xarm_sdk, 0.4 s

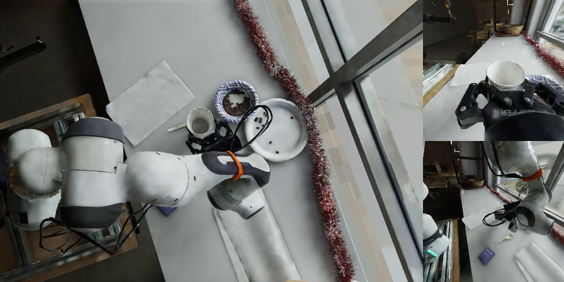R 459 29 113, -17 92 -35, 98 17 -4, 82. Camera 439 -155 1255, 3 10 -99, 94 -34 0
arm.set_servo_cartesian([459.3, 29.1, 112.8, -173.3, -69.6, 93.6])
arm.set_gripper_position(793)

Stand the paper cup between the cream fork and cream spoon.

arm.set_servo_cartesian([434.8, -22.6, 115.0, -179.4, -69.9, 99.3])
arm.set_gripper_position(792)
